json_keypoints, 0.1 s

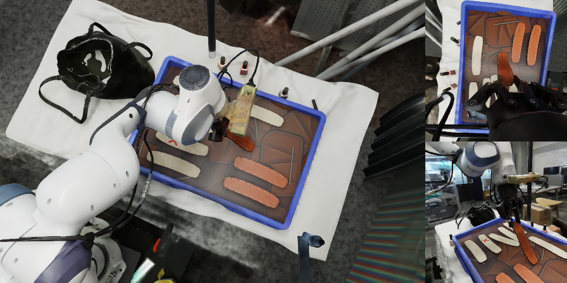R 512 -267 204, 1 -24 -97, -100 -5 1, 42. Camera 229 -324 1272, 21 7 -97, 33 -95 0
{"arm": {"points": [511.8, -238.3, 320.6, 543.2, -265.7, 203.9, 481.7, -268.9, 204.3]}}

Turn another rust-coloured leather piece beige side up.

{"arm": {"points": [539.0, -239.2, 371.9, 562.4, -250.8, 252.6, 517.1, -251.9, 252.4]}}
